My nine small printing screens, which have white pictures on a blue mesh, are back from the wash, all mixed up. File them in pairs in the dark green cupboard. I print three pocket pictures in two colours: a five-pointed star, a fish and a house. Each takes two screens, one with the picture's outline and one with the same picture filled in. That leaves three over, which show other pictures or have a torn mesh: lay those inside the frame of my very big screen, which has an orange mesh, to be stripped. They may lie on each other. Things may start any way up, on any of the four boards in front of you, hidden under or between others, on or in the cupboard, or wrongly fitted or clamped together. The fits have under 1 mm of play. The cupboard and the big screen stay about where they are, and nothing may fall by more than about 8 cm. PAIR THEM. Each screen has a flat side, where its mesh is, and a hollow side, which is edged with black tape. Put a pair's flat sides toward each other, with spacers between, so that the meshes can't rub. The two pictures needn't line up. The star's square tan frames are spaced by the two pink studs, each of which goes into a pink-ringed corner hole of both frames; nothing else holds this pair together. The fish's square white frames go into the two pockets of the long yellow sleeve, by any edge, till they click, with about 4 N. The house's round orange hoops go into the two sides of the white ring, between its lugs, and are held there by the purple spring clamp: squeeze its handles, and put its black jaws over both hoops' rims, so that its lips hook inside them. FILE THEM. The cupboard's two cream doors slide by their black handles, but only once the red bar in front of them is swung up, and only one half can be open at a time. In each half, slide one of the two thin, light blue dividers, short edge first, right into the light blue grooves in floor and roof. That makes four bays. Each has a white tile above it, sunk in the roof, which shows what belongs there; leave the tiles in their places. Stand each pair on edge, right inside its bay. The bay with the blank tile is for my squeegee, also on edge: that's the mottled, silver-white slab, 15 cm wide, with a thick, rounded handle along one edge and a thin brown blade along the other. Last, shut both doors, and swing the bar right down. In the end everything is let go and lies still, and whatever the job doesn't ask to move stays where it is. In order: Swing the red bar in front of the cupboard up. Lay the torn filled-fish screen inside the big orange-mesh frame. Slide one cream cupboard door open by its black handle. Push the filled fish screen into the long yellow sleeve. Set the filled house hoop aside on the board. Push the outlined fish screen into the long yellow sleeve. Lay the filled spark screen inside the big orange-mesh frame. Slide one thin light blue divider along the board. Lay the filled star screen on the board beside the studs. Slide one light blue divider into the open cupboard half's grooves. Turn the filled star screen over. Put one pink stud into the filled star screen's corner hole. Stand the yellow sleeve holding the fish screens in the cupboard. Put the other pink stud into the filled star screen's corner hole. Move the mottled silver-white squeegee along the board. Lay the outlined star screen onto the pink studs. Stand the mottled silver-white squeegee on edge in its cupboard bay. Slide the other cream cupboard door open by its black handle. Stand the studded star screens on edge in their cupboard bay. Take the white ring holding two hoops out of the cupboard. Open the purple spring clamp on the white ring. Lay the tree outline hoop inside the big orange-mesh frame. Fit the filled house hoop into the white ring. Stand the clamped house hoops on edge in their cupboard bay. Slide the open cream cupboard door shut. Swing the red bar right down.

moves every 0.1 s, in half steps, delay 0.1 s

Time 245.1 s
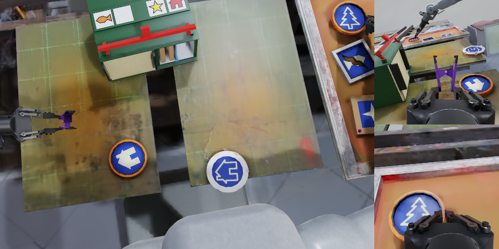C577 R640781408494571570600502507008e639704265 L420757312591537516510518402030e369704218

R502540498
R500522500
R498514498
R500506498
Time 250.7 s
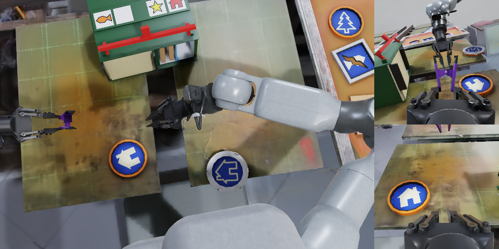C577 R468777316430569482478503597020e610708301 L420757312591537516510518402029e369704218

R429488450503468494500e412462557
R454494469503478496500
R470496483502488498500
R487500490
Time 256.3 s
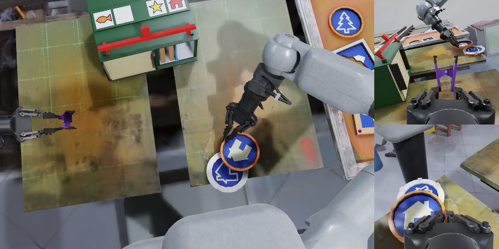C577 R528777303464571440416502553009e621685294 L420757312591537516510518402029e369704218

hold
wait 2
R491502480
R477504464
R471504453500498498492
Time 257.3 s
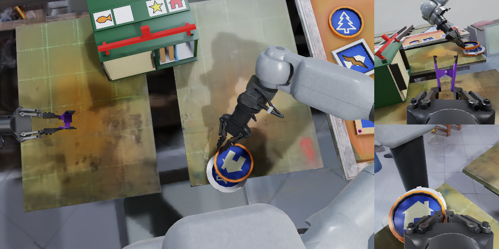C577 R522778295464572440416503554009e620682294 L420757312591537516510518402029e369704218

R487502480
R491502482
R492502485
R492502487e491486507
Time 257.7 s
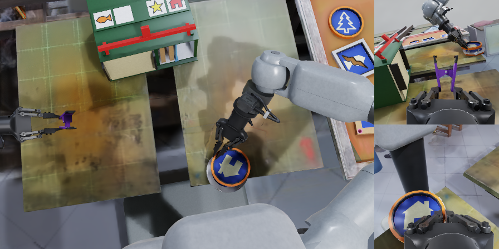C577 R520778292464572440415502553009e619681295 L420757312591537516510518402029e369704218

R494506489e489484508
R495508491
R495508491
R497506491
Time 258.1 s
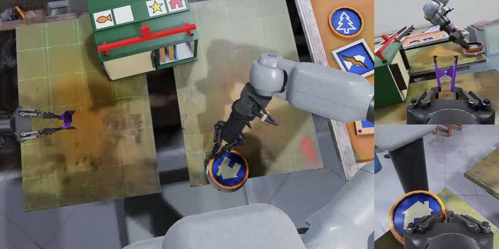C577 R519779290464572440415502553009e618680296 L420757312591537516510518402029e369704218

R499504494
R499502496
R499502496
R499502496
R499502496
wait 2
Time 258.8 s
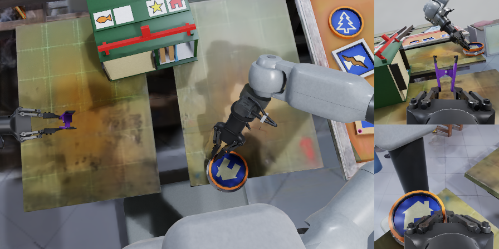C577 R519779290465572440415503553009e618680296 L420757312591537516510518402029e369704218

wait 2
R500502500
R500504500
R500506500
R500506500
R500508502
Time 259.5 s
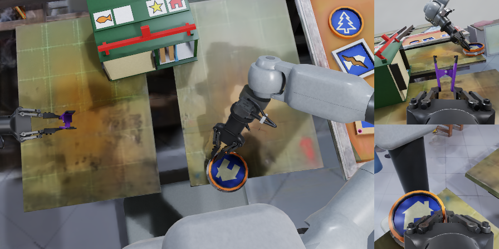C577 R519780289465572440415503553009e618681296 L420757312591537516510518402029e369704218

R500510502
R502508502
R502504502
R501500504e495492503
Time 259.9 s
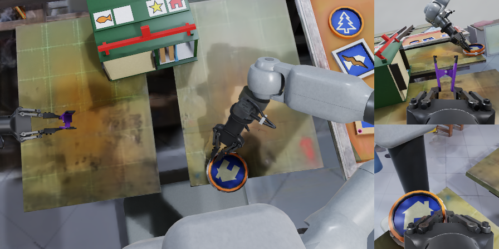C577 R519781289465572440415503552009e617681297 L420757312591537516510518402029e369704218

R501500504e495492503
R501500504
hold
hold
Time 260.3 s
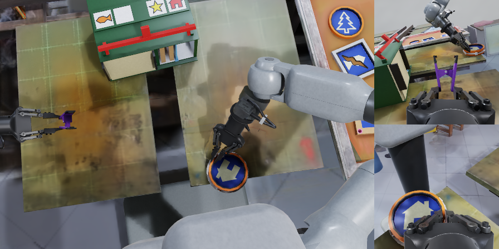C577 R519782289465572440415503553009e617680297 L420757312591537516510518402029e369704218

hold
R500500502500500500514
R500500502500500500513
R500500500500500500510
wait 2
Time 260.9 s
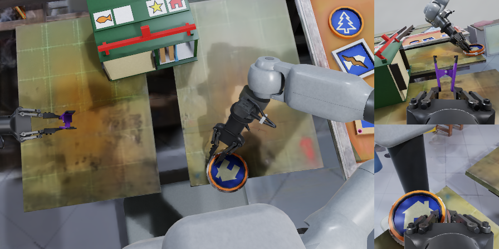C577 R519782290465572440415503553020e617680297 L420757312591537516510518402029e369704218

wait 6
R501478504
R505456509
R508444513
R508440515
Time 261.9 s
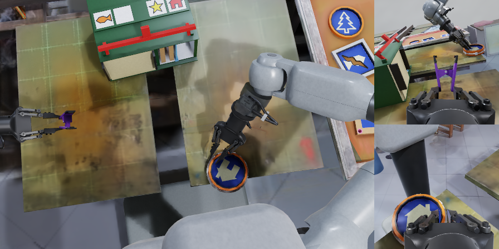C577 R520776290465571439415503552020e618678296 L420757312591537516510518402029e369704218

R504464511
R501488506
hold
hold
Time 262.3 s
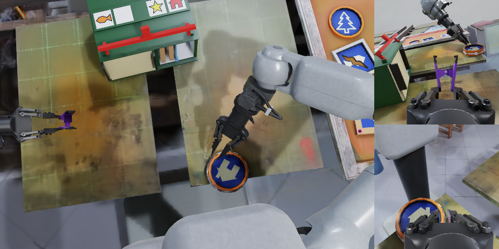C577 R520770292465572440415502553020e620676294 L420757312591537516510518402029e369704218

R498500498e500502500
R493500491495502503500e504512499
R485500479491506507500e511526496
R480500471485510508500e516538490
R475496464480514511500e521548485
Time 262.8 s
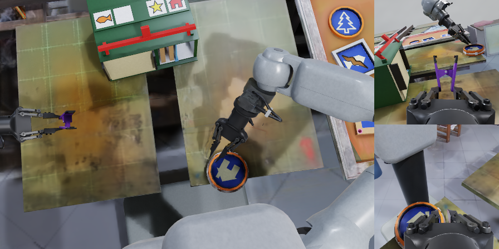C577 R518770289461568438416502555020e621679293 L420757312591537516510518402029e369704218

R474496461476518512500e526556478
R474494460472522514500e531562470
R476492462470526513500e534562461
R483490465468528511500e538560451
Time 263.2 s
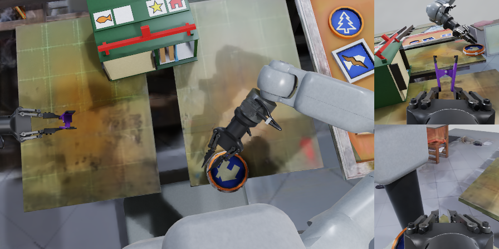C577 R512768282447553433424506565020e626690288 L420757312591537516510518402029e369704218

R492488470466530509500e539554441
R499490478465534507500e541546433
R509494483465536505500e542534426
R520498489465536501500e541522421
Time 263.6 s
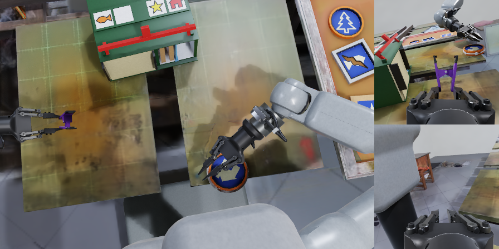C577 R510764277430533437439518577020e634699277 L420757312591537516510518402029e369704218

R531502493466534497500e537508421
R539504496466534495500e534492422
R545510495467532491500e529478428
R550514494470530487500e527466433
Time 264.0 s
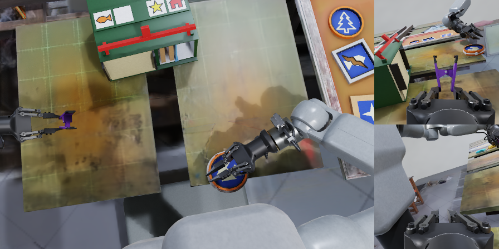C577 R515763276417521449459538583020e641700262 L420757312591537516510518402029e369704218

R552514494472528486500e521456441
R552514492474524484500e516448452
R550516490474520482500e510444463
R548514489477516480500e504442474
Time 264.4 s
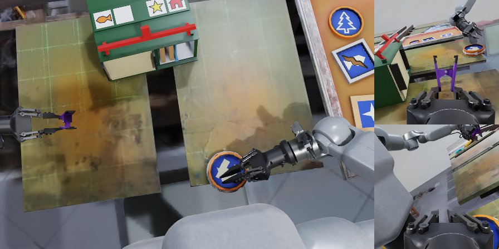C577 R525765275410520461478557579020e645692251 L420757312591537516510518402029e369704218

R544514489480512483500e500440486
R539514484480510483500e497442495
R531514481482508483500e494448499
R525510484486504486500e494456501
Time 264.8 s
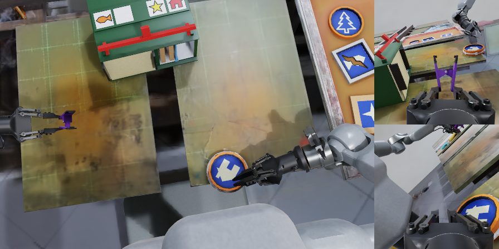C577 R532766273410526466492569572020e645682248 L420757312591537516510518402029e369704218

R520508487489504490500e493468505
R516508490491502493500e495476505
R509506493495500495500e497486504
R505504497e498492502
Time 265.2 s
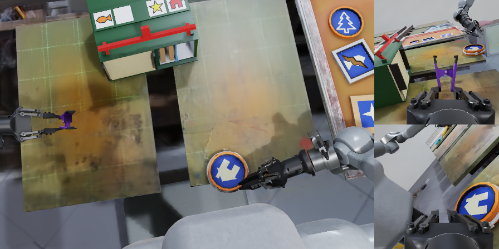C577 R536767271411529465498574567020e644675249 L420757312591537516510518402029e369704218

hold
hold
hold
hold
